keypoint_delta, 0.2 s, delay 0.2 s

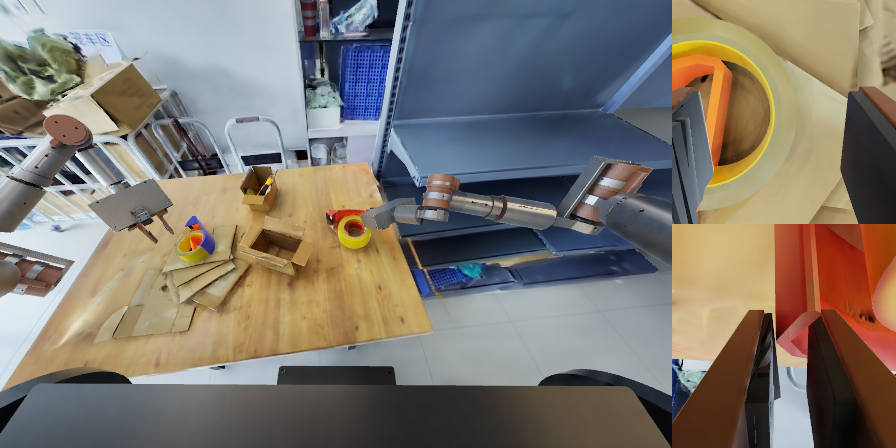R 120 562 502, -35 68 65, -88 0 -47, 9. L -507 510 372, 34 87 -36, -71 -1 -70, 37. Base. Head 0 52. Camera 652, 0 78 62, 100 0 0

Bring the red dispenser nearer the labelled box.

R500522491481499493497499499 L500500500503500503497500497
